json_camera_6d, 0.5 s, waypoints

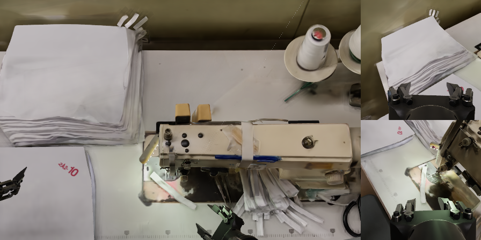R 55 218 1218, -40 -23 89, 53 -85 2, 50. L -376 90 1190, 28 -43 86, 86 51 -2, 77. Camera 1335, 0 -33 -94
{"right": {"position": [0.055, 0.218, 1.218], "rotation": [-0.747, -0.478, -0.462, 0.530, -0.848, 0.021], "gripper": 0.050}, "left": {"position": [-0.376, 0.090, 1.190], "rotation": [0.430, -0.744, -0.511, 0.859, 0.511, -0.022], "gripper": 0.077}}

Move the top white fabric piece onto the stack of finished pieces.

{"right": {"position": [0.055, 0.218, 1.218], "rotation": [-0.747, -0.478, -0.462, 0.530, -0.848, 0.021], "gripper": 0.050}, "left": {"position": [-0.388, 0.085, 1.229], "rotation": [0.716, -0.564, -0.412, 0.630, 0.776, 0.031], "gripper": 0.059}}
